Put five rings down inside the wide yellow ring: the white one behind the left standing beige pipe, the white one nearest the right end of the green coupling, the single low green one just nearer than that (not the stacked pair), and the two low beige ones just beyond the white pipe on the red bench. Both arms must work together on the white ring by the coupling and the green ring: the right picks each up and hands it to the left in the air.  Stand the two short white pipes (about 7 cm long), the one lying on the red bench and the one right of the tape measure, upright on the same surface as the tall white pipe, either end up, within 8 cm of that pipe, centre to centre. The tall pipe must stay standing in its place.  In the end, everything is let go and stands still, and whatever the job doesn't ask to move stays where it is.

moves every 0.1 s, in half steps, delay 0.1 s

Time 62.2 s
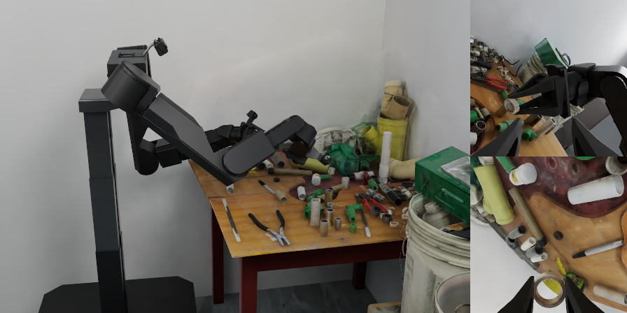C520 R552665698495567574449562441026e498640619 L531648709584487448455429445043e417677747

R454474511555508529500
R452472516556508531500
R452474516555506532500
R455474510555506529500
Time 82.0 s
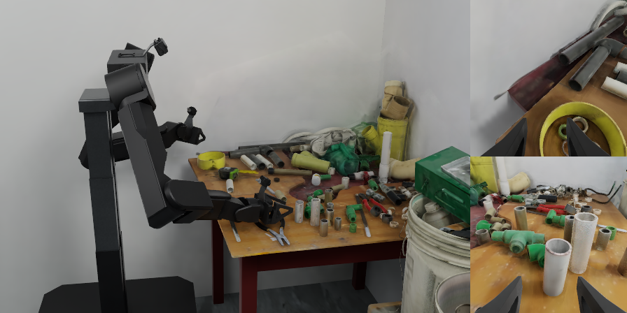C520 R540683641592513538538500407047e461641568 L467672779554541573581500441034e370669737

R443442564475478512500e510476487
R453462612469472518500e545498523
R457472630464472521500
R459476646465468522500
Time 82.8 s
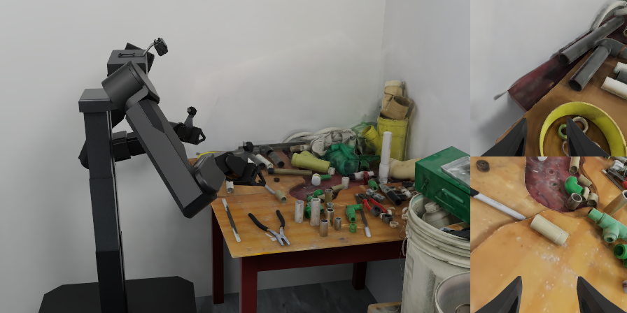C520 R519678676564565542571472435047e482638582 L467672779554541573581500441034e370669737

R461484609464472521500
R466488594458472521500
R469494589457472523500
R467496582457472523500
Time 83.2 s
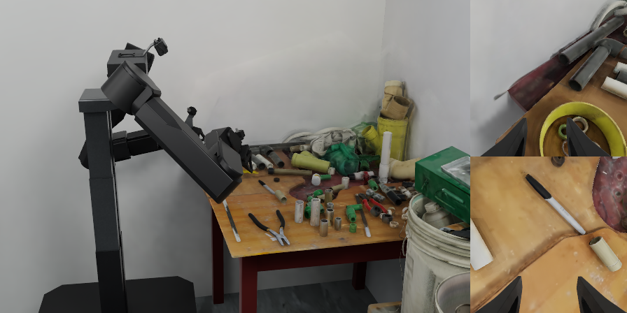C520 R508676697541586531588471462047e497636605 L467672779554541573581500441034e370669737

R470496576455474521500
R470496573455474521500e552426637
R470498573455474521500e554384650
R486502558459476511500
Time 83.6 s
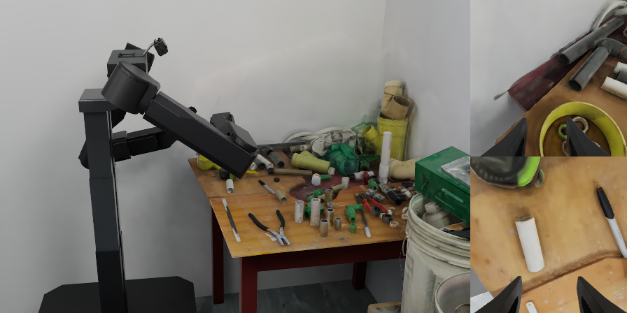C520 R496677712517598508598484489047e506627631 L467672779554541573581500441034e370669737

R496512548465482508500
R501540520479496511500e499464565
R520548502490500499500e500476535
R528532488494504497500
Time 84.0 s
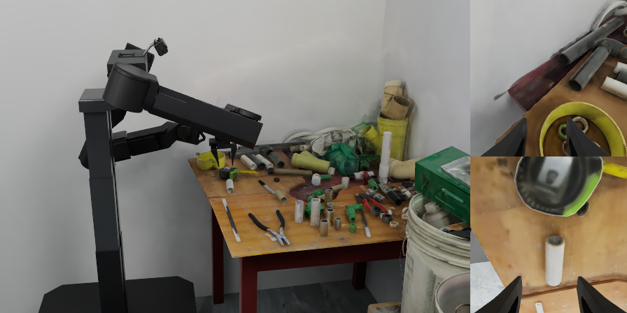C520 R492681721510599492599491505047e509614652 L467672779554541573581500441034e370669737

R521522489496504499500
R513510493e504480507
R510504493e506478505
R514496494
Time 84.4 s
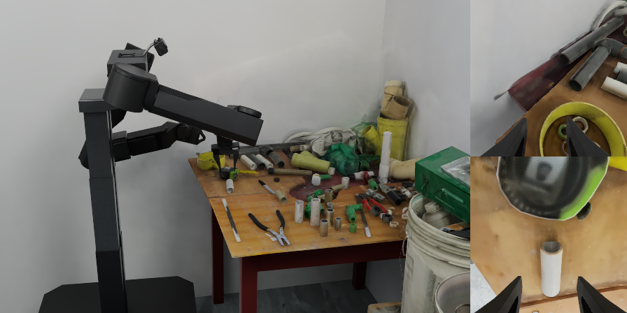C520 R493686720509599490600491504047e510613653 L467672779554541573581500441034e370669737

R510492501
R507494504
R507494504
R509494503
R507496501
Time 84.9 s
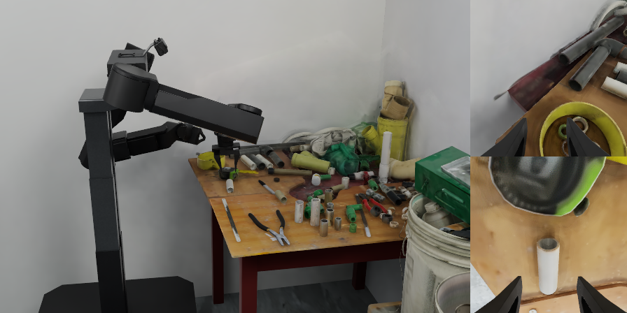C520 R494686719510599489599490504047e510611653 L467672779554541573581500441034e370669737

R504498501
hold
hold
hold
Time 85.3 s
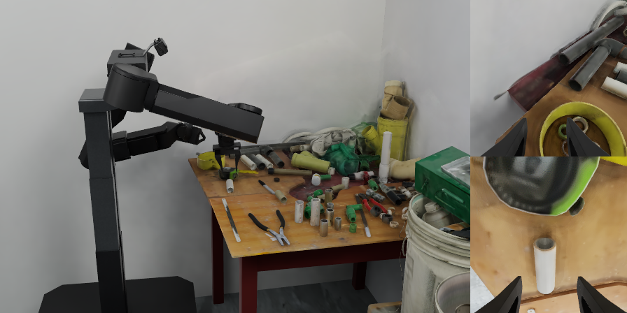C520 R495685719511599489599490504047e510610654 L467672779554541573581500441034e370669737

hold
R500502500
R500506497
R498516493e502480513
R497528489e500478514
R502534480496496496500
R495538485
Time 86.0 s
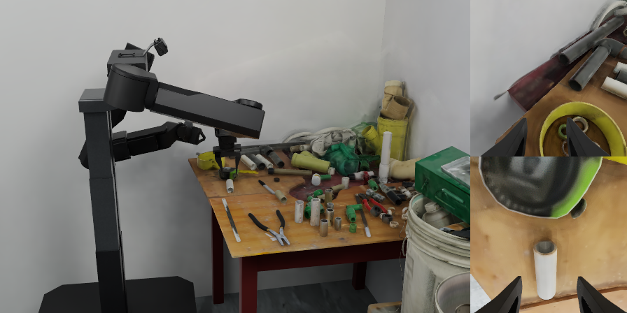C520 R495688719510599491599490503047e510608655 L467672779554541573581500441034e370669737

R495540485
R494542483
R498538484e496512504
R500534486e496512504
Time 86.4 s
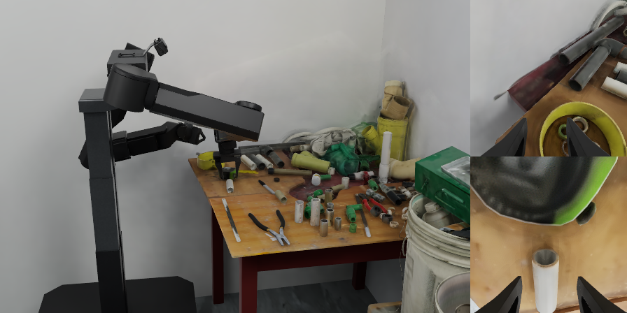C520 R495693718511599492599489504047e510610655 L467672779554541573581500441034e370669737

R498530487
R494528492
R490526490
R488522492
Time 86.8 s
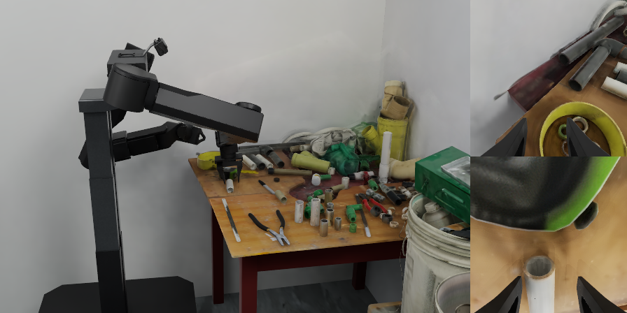C520 R497696717512599491599489503047e509611655 L467672779554541573581500441034e370669737

R491516495
R490514493
R489512495496498502495
R487512493496498502495
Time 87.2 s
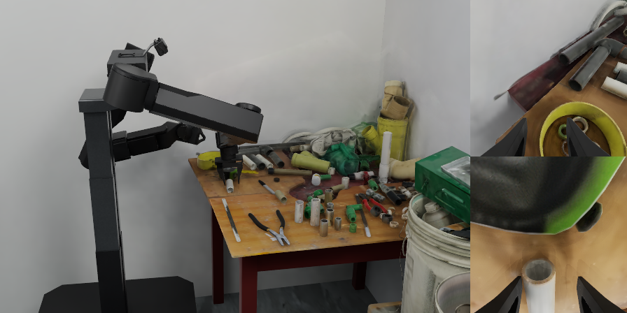C520 R497697717512599491599489503046e509611656 L467672779554541573581500441034e370669737

R489512495499498501492
R491510495499498501492
R496504496499500501492
R500502497500500500492
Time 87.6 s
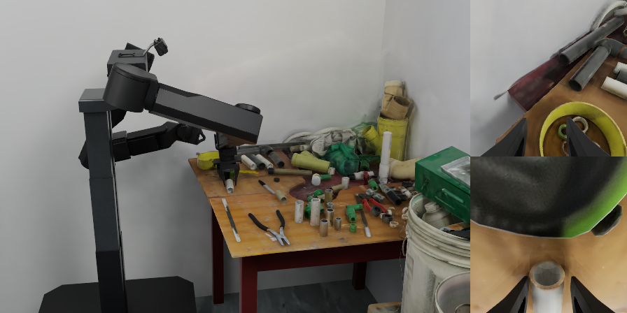C520 R496698717511599490599489504034e509612656 L467672779554541573581500441034e370669737

R499502499500500500492
R499500499500500500492
R500500497500500500492
R500500497500500500492
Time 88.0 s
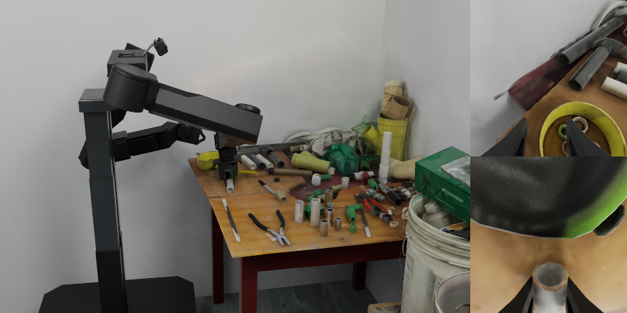C520 R495699717511599490599490504025e509612656 L467672779554541573581500441034e370669737

R501500499500500500495
R501500499500500500495
R501500499500500500506
hold
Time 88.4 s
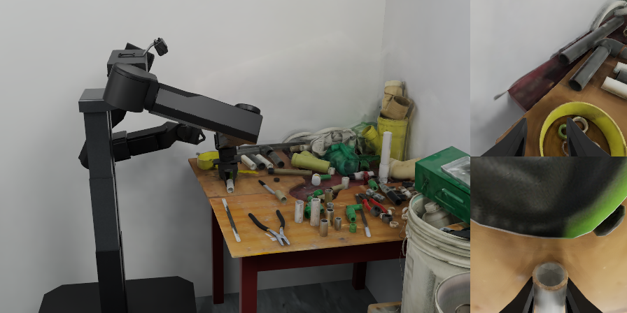C520 R495699717511599490599490504024e509612656 L467672779554541573581500441034e370669737

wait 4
R500492500
R500482500
R500458500
R501436501
R517420485514506494500
R526422464521512489500
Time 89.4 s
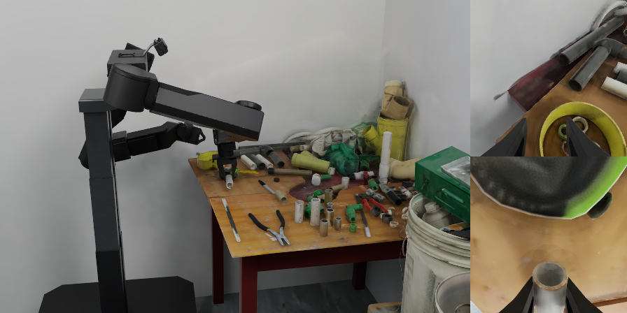C520 R495692716512599490599488504024e510609653 L467672779554541573581500441034e370669737

R534438423532518483500
R542446405545522479500
R537452384546524480500e500494322
R537454381547526479500
